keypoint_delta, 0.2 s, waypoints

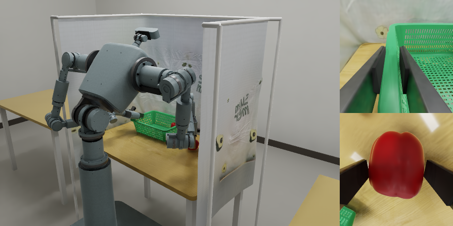R 137 830 1712, 2 100 0, 13 0 -99, 88. L -212 768 2057, 61 35 71, 76 -1 -65, 19. Camera 874, 0 34 94, 100 0 0

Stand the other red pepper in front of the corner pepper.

R479503497533496505532496505 L499501500496502504504502497
